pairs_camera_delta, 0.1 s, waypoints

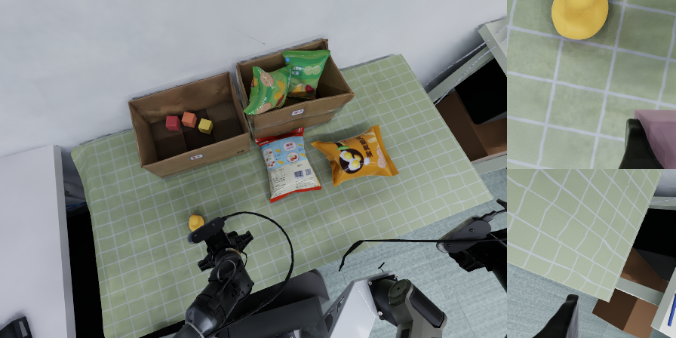R 468 109 497, 36 -39 85, 43 -74 -52, 100. L -80 196 656, -19 -2 98, 86 -50 15, 33. Camera 763, 0 -26 -97

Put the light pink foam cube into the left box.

R: position x=+0 y=+0 z=-1 rotation rx=-0.1 ry=-0.1 rz=-0.7 grip=+1 | L: position x=-18 y=-38 z=-14 rotation rx=+0.3 ry=+0.1 rz=-0.2 grip=-6
